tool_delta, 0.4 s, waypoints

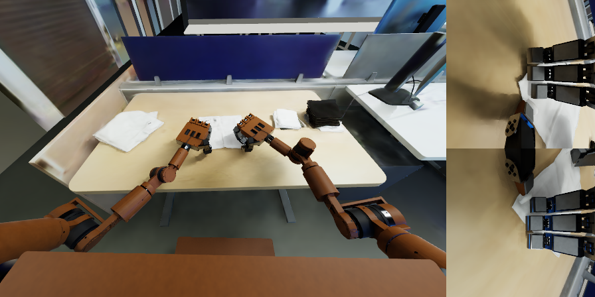R 110 638 608, -1 100 1, -13 1 -99, 17, tips -133 -60 124, -121 -82 114, -94 -105 114, -74 -132 106. L -103 638 593, 1 100 1, -44 0 90, 17, tips -132 68 121, -120 91 112, -91 112 112, -67 136 106. Base. Head 0 49. Camera 646, 0 74 67, 100 1 0

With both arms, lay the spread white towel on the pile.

R501499501500500500490t500499499i499500499m508508496r508509494 L501502503500501500491t500501499i501499499m508491495r508491494 B500500500 E500499
